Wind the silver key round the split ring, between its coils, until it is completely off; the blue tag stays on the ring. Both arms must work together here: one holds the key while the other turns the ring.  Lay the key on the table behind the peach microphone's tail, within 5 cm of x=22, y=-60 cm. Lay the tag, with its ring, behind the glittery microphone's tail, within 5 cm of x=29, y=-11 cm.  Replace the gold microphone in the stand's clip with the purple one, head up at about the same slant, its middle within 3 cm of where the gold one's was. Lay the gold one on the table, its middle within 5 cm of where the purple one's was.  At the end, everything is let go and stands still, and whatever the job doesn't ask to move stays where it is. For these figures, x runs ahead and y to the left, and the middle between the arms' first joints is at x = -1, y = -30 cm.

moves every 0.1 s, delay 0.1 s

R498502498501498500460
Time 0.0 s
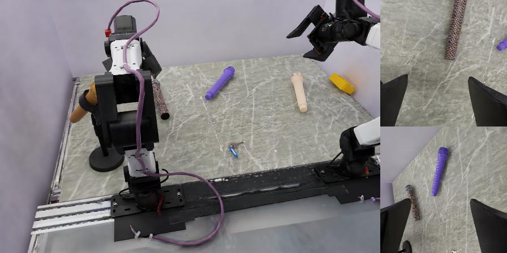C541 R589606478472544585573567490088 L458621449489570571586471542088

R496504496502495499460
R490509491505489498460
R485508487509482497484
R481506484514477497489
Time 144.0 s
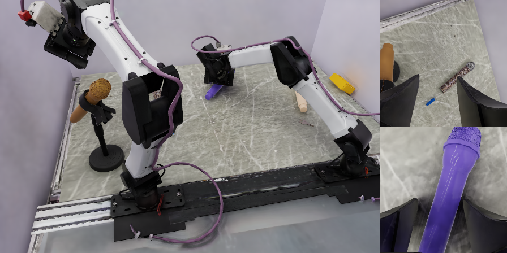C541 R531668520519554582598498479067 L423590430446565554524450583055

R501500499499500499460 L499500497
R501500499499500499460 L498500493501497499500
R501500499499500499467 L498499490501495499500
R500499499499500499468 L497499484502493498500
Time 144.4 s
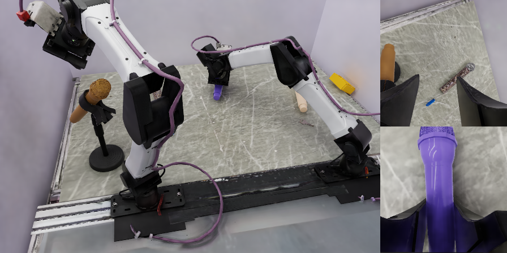C541 R531668520519554582598498478033 L422590429445564554523450583055

R500500499499500499468 L497500480502491497500
L497502475502489495500
L498504474502488494500
R501494499 L500507473502488492500
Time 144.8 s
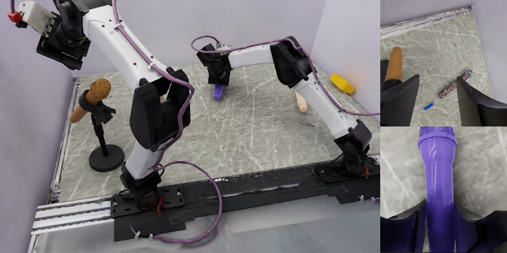C541 R531668520520554582598497478033 L420587423439561551516447583055

R502488498 L502509473502488491500
R504474495 L503511474502488491500
R506460492 L505512475502488491500
R506459492 L506512483501492492500
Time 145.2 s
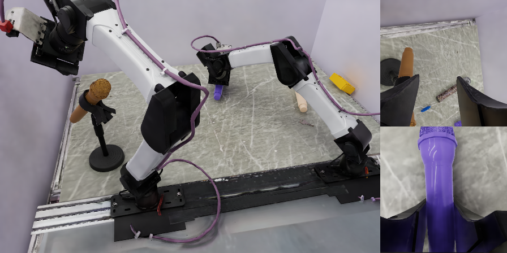C541 R532668519521555581597496478033 L418586414434561545503443582055

R506446491501498501490 L506512484501492491500
R504433492502496503490 L505513483501491491500
R501434494503496505490 L505513486501492491500
R501433492499491504490 L506514484501491491500
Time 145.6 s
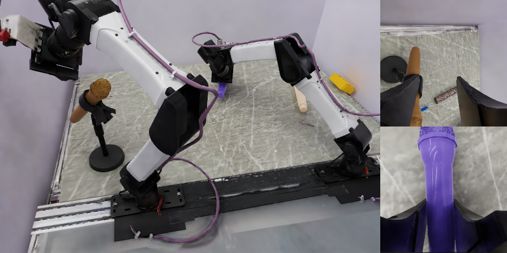C541 R535662516523557579597491479033 L417587408432562540494442581055

R501437490494486501490 L507514483502491491500
R502446486490480499490 L506517480503489490500
R502447485488476498490 L507518479503488489500
R503451484488474500490 L508519482503489489500
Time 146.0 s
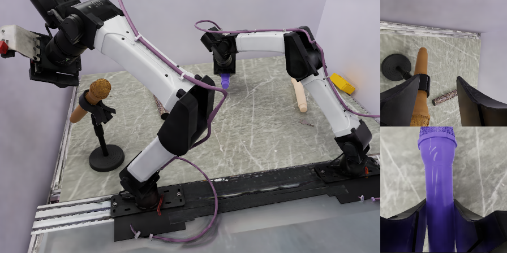C541 R536652513516564575599487490033 L417589402431564534483440578055

R502455483489473500490 L509520484504489488500
R500460481490471502490 L509522486504489488500
R499466478490470502490 L509522486504489488500
R500472475490469502490 L509522488505490488500
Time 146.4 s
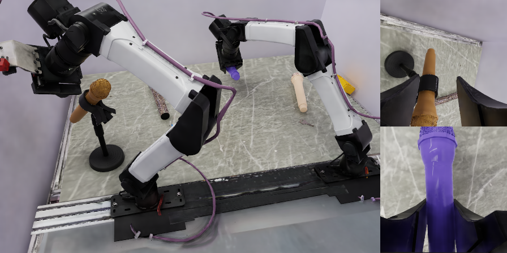C541 R538646508503574567598484513033 L418593396431567528471439573055

R500474475491468502490 L508523489505490487500
R500476474492468504490 L508524491505490486500
R500475474493467505490 L508525493506490486500
R499474473494467507490 L508526494506490486500
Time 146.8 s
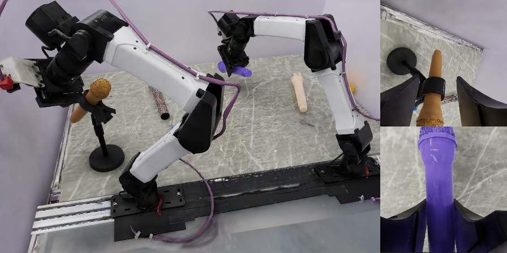C541 R541645501489583554591486540033 L418597392433570523458438567055

R498473473496467508490 L509527494506490486500
R497474472497466509490 L509526496507491486500
R497474471498466511490 L508526497507491486500
R496475471499466512490 L508526499508491485500
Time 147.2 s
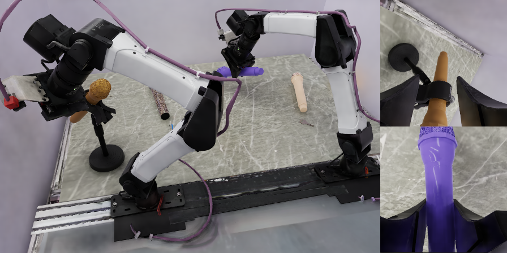C541 R544644494475588540578493563033 L419603389437575520447439559055

R496476470500466514490 L508526500508492485500
R494477470501466515490 L509526501508492485500
R492478470502465517490 L509527502508492485500
R490478471504466519490 L509527504509493484500
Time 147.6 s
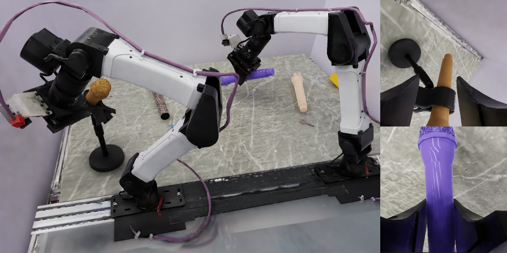C541 R547644484462589525559502581033 L419610388443579520437442551055

R490479471505466521490 L508526505509493484500
R490479470506466523490 L508525505509493484500
R489477471507467524490 L508525507509493485500
R488478470508467526490 L508526508510493484500
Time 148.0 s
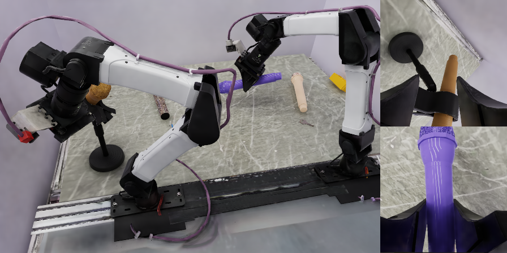C541 R549646475449586509535511593033 L420616388449583522428445543055

R487479469509468527490 L507526509510493484500
R487485468510468529490 L505524509510493484500
R488490467510469530490 L504523510510494485500
R488499469511471531490 L504520510510494486500
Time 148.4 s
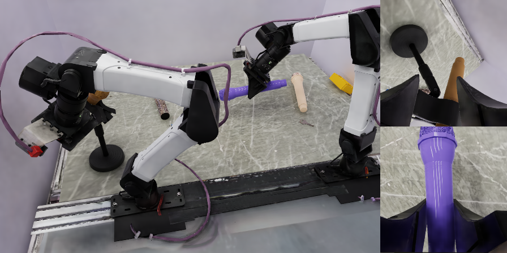C541 R551647466436577495510514598033 L422623390458587525420451535055

R487505471512473531490 L505519510509495487500
R485499481511479527490 L505514508507496489500
R483499488511483525490 L505512508506496490500
R483498494512486523490 L505511507506496491500
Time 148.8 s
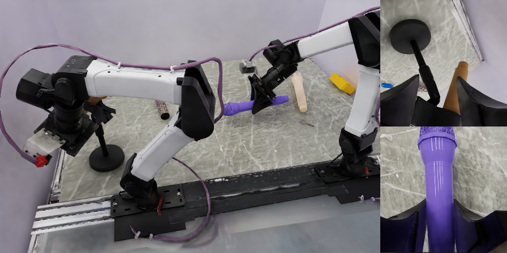C541 R552656457427567483490513599033 L422628391465589529414457529055

R485497495510488520490 L506510506505497492500
R488501496507491516490 L506510505504498492500
R487501500506493514490 L506508505504498492500
R489505499504494512490 L506507504504498493500
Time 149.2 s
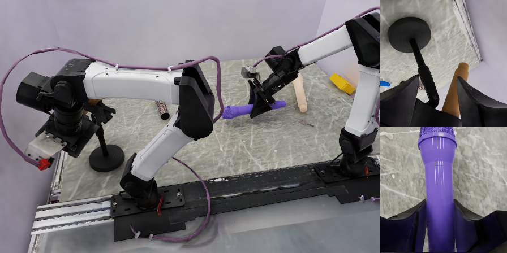C541 R551659456423561483483506598033 L422630392467589531413459526055

R491507497502494511490 L506507504503498493500
R491504497502495511490 L506506503503499493500
R490501497503495511490 L506505503502499494500
R491499496503495511490 L507505503502499494500
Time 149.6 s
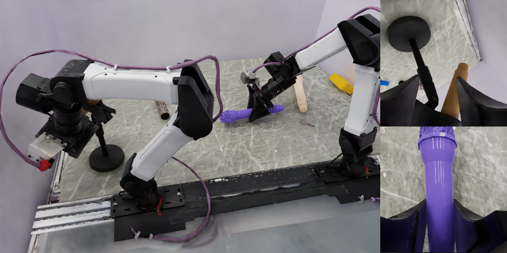C541 R550665456422561483482505598033 L421630392468589531412459525055

R490498496502495510490 L507505502502499494500
R491496496502495510490 L507504502501500495500
R491497495501495510490 L506503501501500496500
R492498494501495510490 L505502500
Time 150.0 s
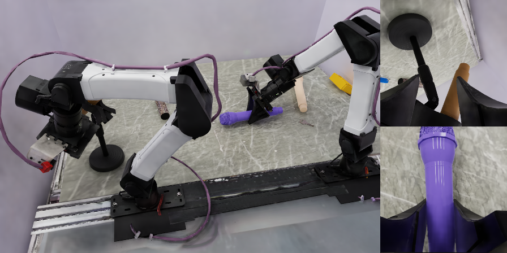C541 R550667457422560483482504598033 L422631393470590533411462524055

R492497494501495510490 L503501500
R493495493501495509490
R494495493500495508490
R495495492500495508490
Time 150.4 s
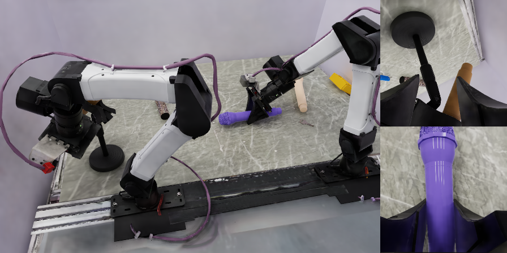C541 R549668457421559484481503598033 L423631393472590533410464524055

R495495492500495508490
R495495492500496507490
R495495493499496507490
R496495494499497505490
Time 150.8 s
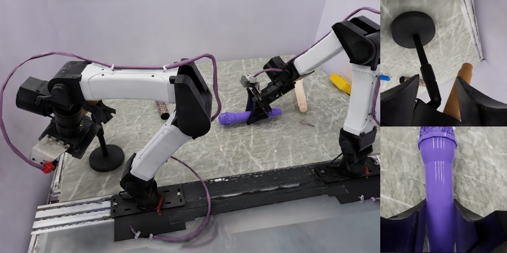C541 R549668457420557483480501598033 L423631393472590533410464524055

R497496496499498504490
R497496498
R498496500
R498497502
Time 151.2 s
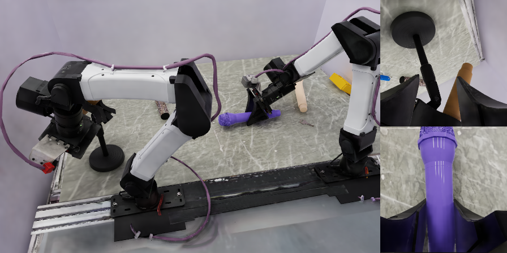C541 R548667455418554480478502597033 L423631393472590533410464524055

R499498502
R500498502
R500499502
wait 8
R500500501501500500526 L500502501500500499490
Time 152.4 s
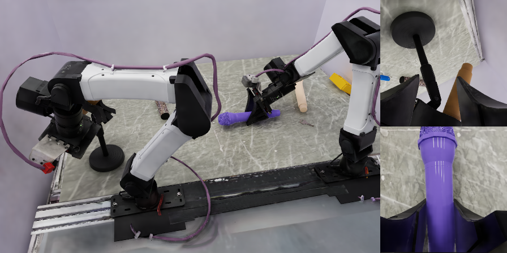C541 R548667455418553480477502597033 L423631393472590533410464524055

R500502501501500500526 L501503501501499498490
R500502501501500500524 L502507503502499496493
R500502500 L503511505504498493500
R501497500 L504516509506497490500
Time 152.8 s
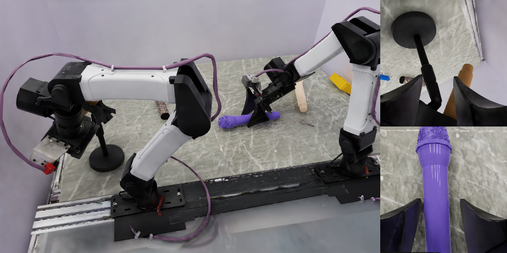C541 R548667455417553480477501597058 L424633393474591533409465523045

R502492499 L503518511508497488500
R505478500 L504518513509496487500
R507463500 L504516514509497487500
R504449500 L505514515509496487500
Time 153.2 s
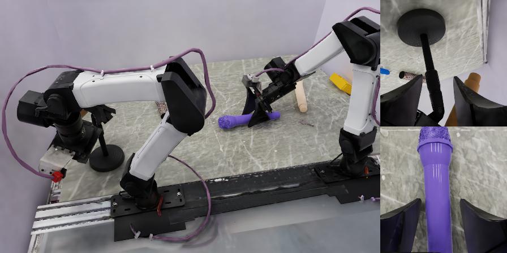C541 R549665455418553480478502598058 L426639395484591537404476518045

R500444497501499502500 L505513517509497487500
R488455487500497504500 L506512517509497487500
R478468479499497506500 L507511517508498488500
R474478477498497506500 L507509516507498490500
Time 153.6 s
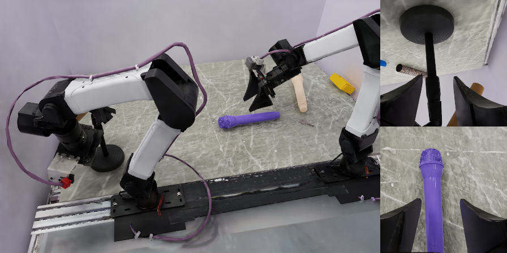C541 R548650457415551483478496598058 L427644398494590543401488511045

R465480476500496508500 L506508515507499491500
R462481477501497510500 L506507514506499492500
R459482477501498511500 L506508513506499492500
R469486483501499509500 L506505511505500494500
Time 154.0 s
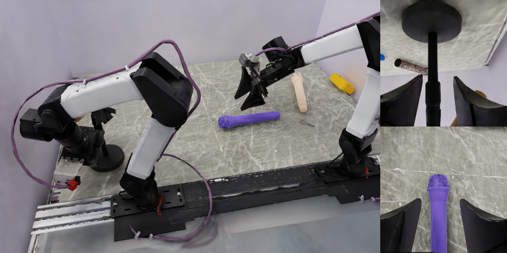C541 R538645451413545480474493596058 L428647401500588547400496509045

R468483485502500509500 L505505510504500495500
R467482487503501510500 L504506511503501496500
R460480482503500511500 L505508512503501496500
R469486487503501508500 L505507510503501496500
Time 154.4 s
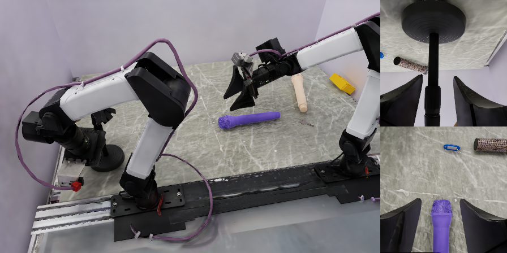C541 R528640446410536477471489595058 L429649403503587549400499508045

R468486490503502509500 L504506509502501497500
R467488491503503509500 L503507509502501498500
R460489487503503509500 L504509510
R468496490502503506500 L504507509
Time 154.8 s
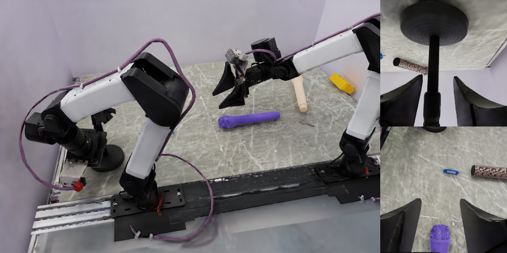C541 R518634441407527475469482593058 L429652404504587549400500508045

R467494492502504507500 L503507509
R464489494503504509500 L503507509
R457484491504503511500 L504509509
R464485493503503509500 L504507508
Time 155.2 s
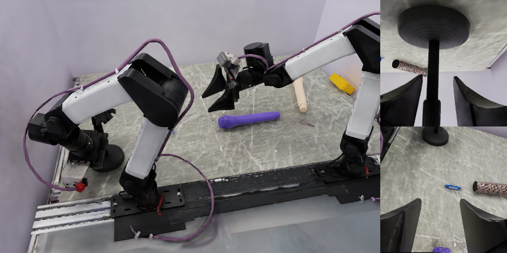C541 R509634435406522473468479592058 L429654406504587549400500508045

R462479495504504511500 L503506508
R460476495504504512500 L503506507
R453475491504503514500 L504507508
R463481493503503511500 L504505506
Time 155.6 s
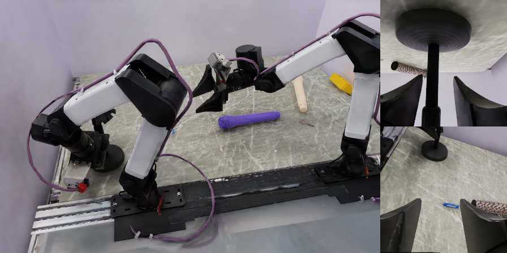C541 R500630431405515471468473591058 L429656407504587550400500508045

R464481493503504511500 L503504506
R462478493503504512500 L503503505
R454474490503503514500 L504504505
R463480492502503511500 L505503504
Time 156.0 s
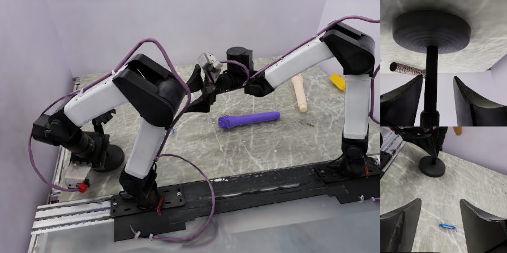C541 R490626427405507469468467589058 L429657408503587550400500507045

R464481491502504511500 L505502504
R463480492502504511500 L505501503
R456475489503504514500 L505501503
R453476486502503514500 L505501503
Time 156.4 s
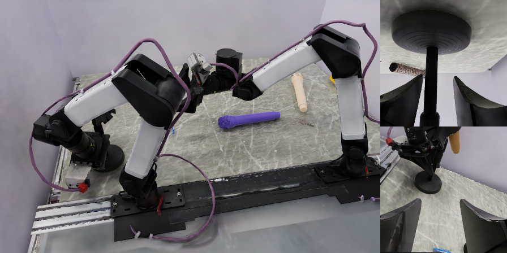C541 R479622423406500467469461587058 L429657408504587550400500508045

R454477486502503513500 L504501502
R461479490501504512500 L503500501
R461478491501504512500
R463480491501504511500
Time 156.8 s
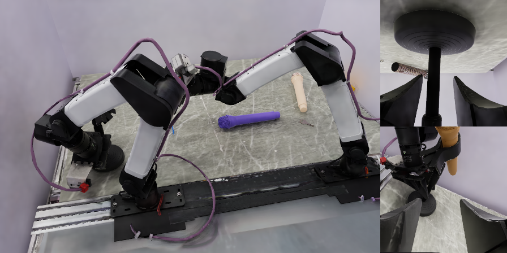C541 R467618418407491463471455584058 L430658409505586550400501509045

R465482492501504510500
R470485492500504509500
R474487494500504508500
R477488495500505507500
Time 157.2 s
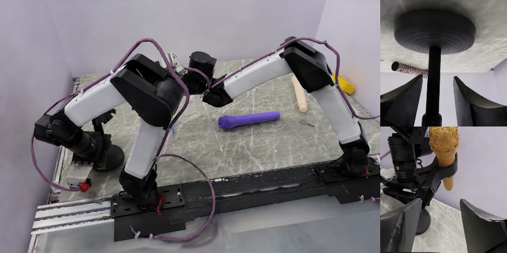C541 R458614415409484461473451583058 L430658409505586551400501509045

R479489496500505506500
R482491496500505505500
R484493497499505505500
R485496498499505504500
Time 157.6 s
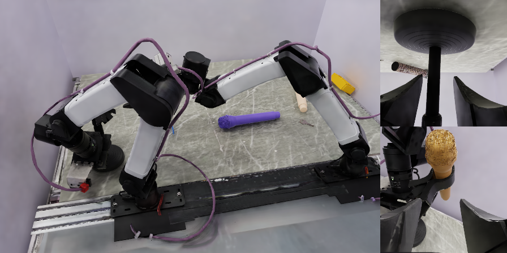C541 R453610413410480460475449582058 L430658409505586551400501509045

R485498498499505503500
R485497498499505503500
R486496497499505503500
R488497498499505502500
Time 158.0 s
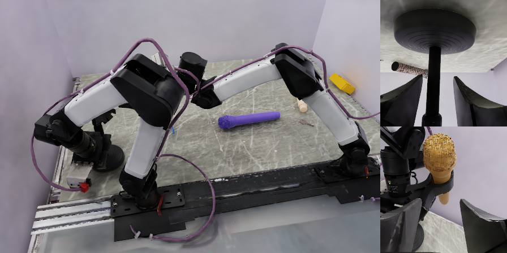C541 R451609412411478460476448582058 L430658409505586551400501509045

R490500499499505501500
R492502501499505501500
R492503501498505500500
R492504501498505500500
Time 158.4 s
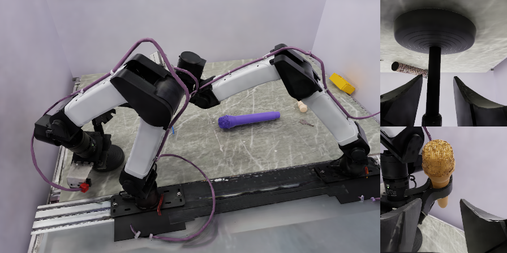C541 R450608412411477460476447582058 L430658409505586551400501509045

R493503501498505500500
R494503501498505500500
R496501501499504500500
R497499502499503501500
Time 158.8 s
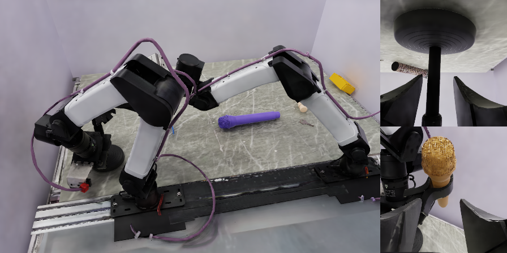C541 R448610412410477462478448583058 L430658409505586551400501509045

R499499503
R500499502
hold
hold
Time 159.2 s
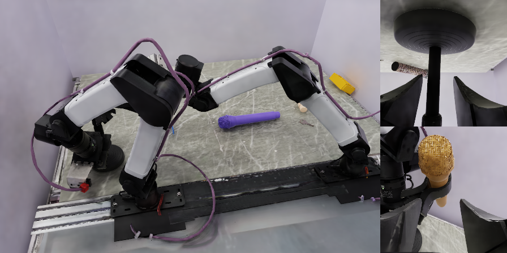C541 R448610412409476465481449584058 L430658409505586551400501509045

hold
R498497496 L501500501
R495494493 L503500502
R489490488501498501500 L504500503
R484488483 L505500503
R479492483 L503499503
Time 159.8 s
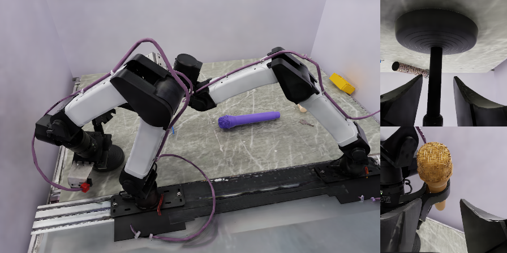C541 R446607411410474464482448583058 L431658409506586550400502509045

R479498486 L501499501
R482505492500500496500
R484509496499501495500
R486509498499501495500
